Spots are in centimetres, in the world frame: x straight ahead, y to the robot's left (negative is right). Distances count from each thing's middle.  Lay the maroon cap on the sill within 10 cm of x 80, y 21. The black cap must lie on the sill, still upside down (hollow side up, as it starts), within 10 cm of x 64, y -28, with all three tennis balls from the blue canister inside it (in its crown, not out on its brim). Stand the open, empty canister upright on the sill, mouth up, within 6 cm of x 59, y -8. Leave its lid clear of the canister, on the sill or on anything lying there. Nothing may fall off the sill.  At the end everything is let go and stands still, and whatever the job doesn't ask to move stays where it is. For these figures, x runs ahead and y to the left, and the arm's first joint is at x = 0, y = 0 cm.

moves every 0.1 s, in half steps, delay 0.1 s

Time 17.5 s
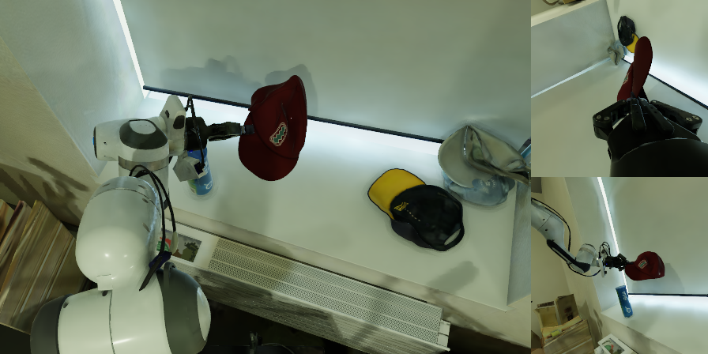C562 R487731410587536533453581535001e451654283

R421486505495488506499
R420488507496486507499
R408488510496484507499
R422492506496486507499
R418496511496484507499
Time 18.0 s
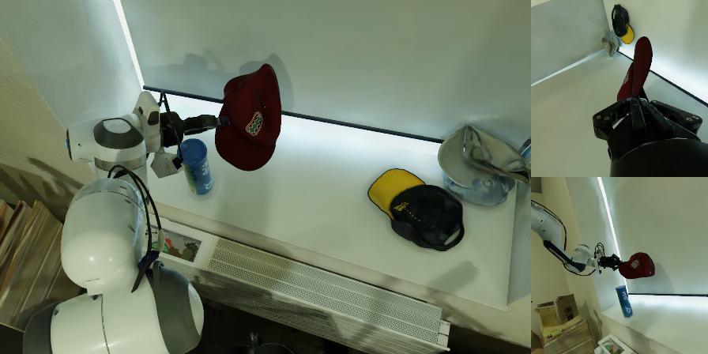C562 R473728414584536541449580532001e449653282

R415498514496482507499
R406498518495480509499
R420500515496484507499
R417500518496482507499
R413504522496482507499
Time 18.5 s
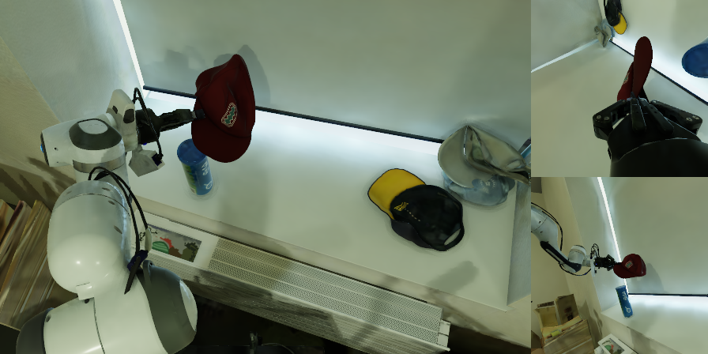C562 R460726417579538549445579528001e447654282

R403504527496480507498
R419506522495482506498
R417506524496482504498
R413506525496482504498
R403502530496480504498
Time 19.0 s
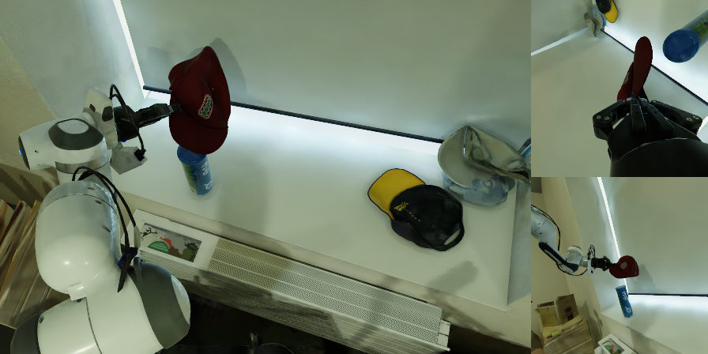C562 R446725421572539557440577523001e445654283

R419502525496482504498
R416502525497482503498
R413502528497482503498
R430504522496484502498
R426502523496484502498
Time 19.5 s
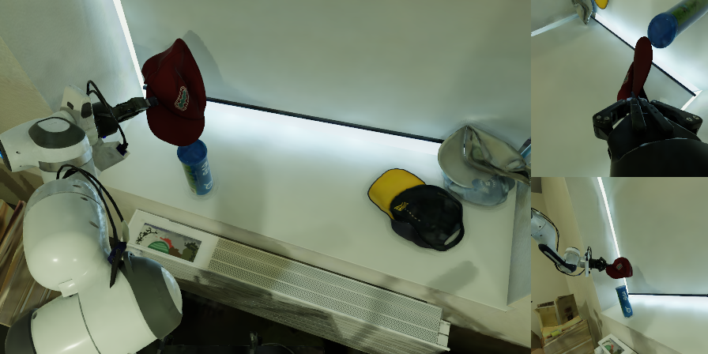C562 R431724426565540564436575518001e442655285

R420502526496484502498
R409504529497484503498
R402508531499484501498
R406534530499484501498
R416558528497486500498
